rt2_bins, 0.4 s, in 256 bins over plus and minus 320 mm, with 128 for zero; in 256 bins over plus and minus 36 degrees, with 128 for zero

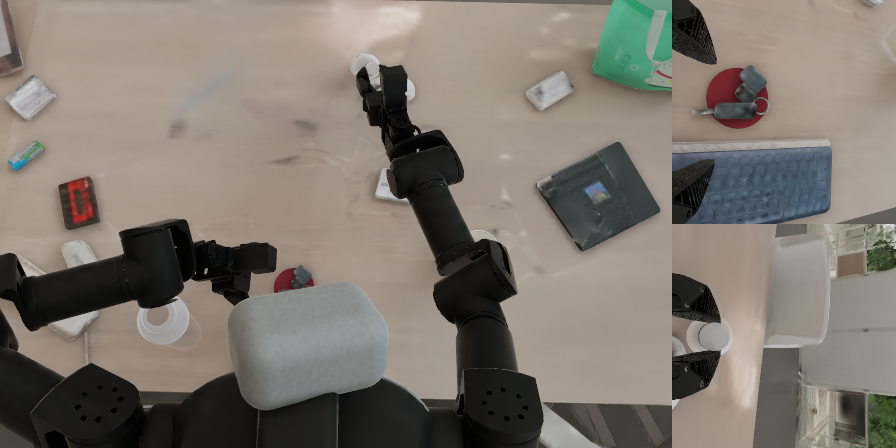R 791 -106 151, 91 19 -36, 20 -98 -1, 28. L 307 95 72, 0 -50 -87, -100 0 0, 92. Camera 11 -37 1274, 34 0 -94, 2 -100 0

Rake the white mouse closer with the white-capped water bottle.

0 121 121 129 128 127 123 255 128 128 128 128 128 128 0
